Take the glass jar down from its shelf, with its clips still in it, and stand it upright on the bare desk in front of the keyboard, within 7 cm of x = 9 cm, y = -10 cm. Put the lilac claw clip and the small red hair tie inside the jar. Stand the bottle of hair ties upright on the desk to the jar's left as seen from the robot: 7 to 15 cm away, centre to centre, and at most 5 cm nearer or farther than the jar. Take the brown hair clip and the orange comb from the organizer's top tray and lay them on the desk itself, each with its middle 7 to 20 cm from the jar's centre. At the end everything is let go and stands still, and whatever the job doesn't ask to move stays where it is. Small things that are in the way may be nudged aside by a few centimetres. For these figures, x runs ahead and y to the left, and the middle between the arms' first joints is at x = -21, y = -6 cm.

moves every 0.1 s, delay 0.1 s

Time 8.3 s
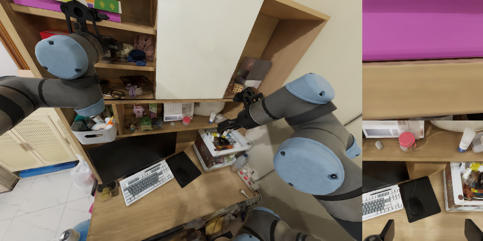C538 R564582349484587547596501530087 L426520396480500598598500520088

L498501506
L499501506
L499501505
L499501505
L499500505
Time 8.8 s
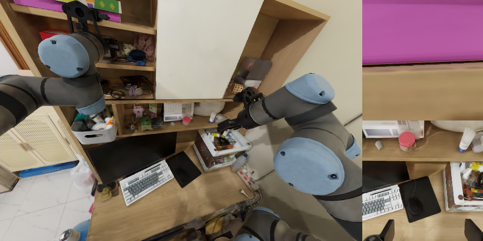C538 R564582349484587547596501530087 L426520397480500598598500520088

L499500504
L499501503
L499501502
L500501501500500499460
L500501500500500499460
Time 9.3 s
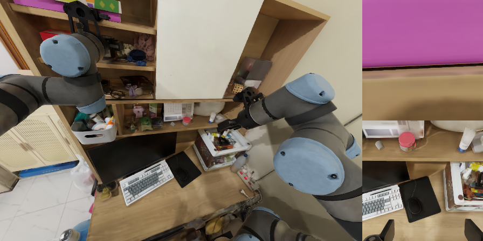C538 R564582349484587547596501530087 L425520398480500598598500520088

L500501500500500499460
hold
L500500500500500500460
L500500500500500500460
L500500500500500500460
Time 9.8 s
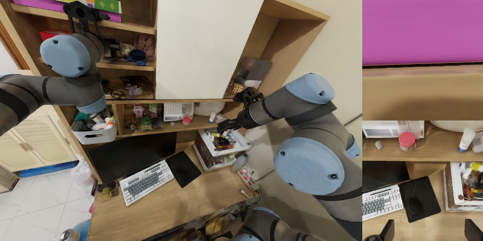C538 R564582349484587547596501530087 L425520398480500598598500520073

L500500500500500500460
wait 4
L500497499
L500494498
L500494498
L500494498
L501495498
L501495498
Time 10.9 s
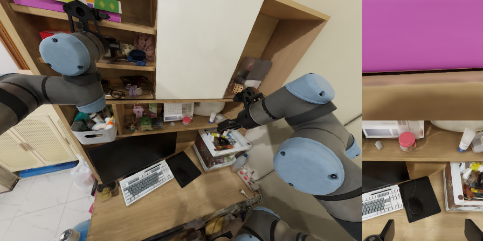C538 R564582349484587547596501530087 L425520398480501598598500520073

L500496498
L500498499
L500499499
hold
hold
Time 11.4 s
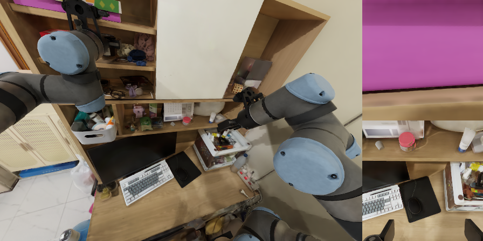C538 R564582349484587547596501530087 L426519398480500598598500520073

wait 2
L502501495500499500490
L503502489500498500490
L505501483500497500490
L507501480500497500490
L507501478500496500490
L506500482500497500490
L506500482500497500490
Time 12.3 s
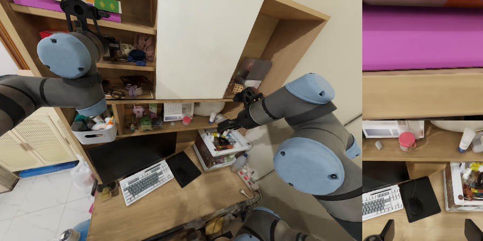C538 R564582349484587547596501530087 L427519393477500597597500523073

L506500481500497500490
L506501479500496500490
L507501478500496500490
L507501478500496500490
L506500482500497500490
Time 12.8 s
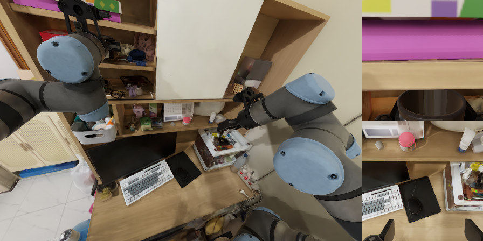C538 R564582349484587547596501530087 L428519387474500596596500526073

L505503485
L504505489
L503505492499499500515
L502504495499500500515
L501503497500500500515
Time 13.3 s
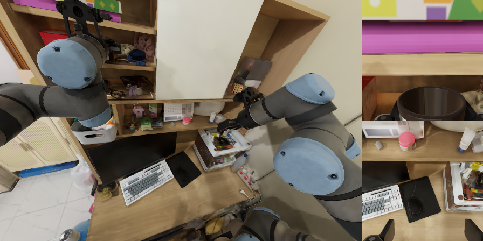C538 R564582349484587547596501530087 L430520383472500596596500528073

L501502499500500500515
L500501500500500500515
hold
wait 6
L500503500493500498500
L500505500486500496500
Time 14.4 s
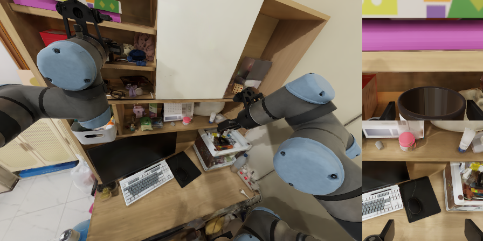C538 R564582349484587547596501530087 L430520382471500596596500529088

L500506499480500494500
L501505498477500493500
L501505497475500492500
L501506497474500491500
L501506496473500491500
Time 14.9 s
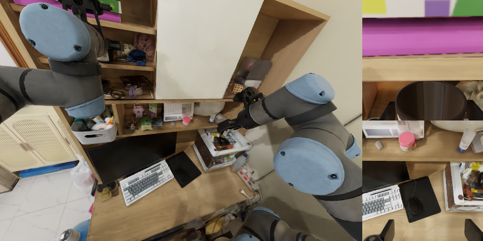C538 R564582349484587547596501530087 L430522383472521594596500528088

L500506496473500491500
L500505496479500493500
L499505497486500495500
L499503498492500497460
L499501499496500499460
